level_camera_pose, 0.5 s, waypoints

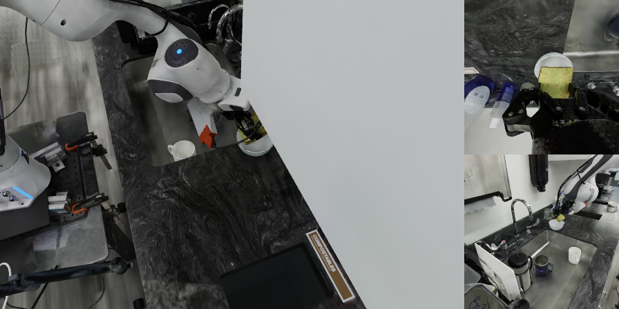R 63 691 564, 48 86 16, -32 0 95, 68. Camera 800, 0 83 56, 100 0 0
R516673391548586516468500595068

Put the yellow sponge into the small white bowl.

R521673393554583514474500597027
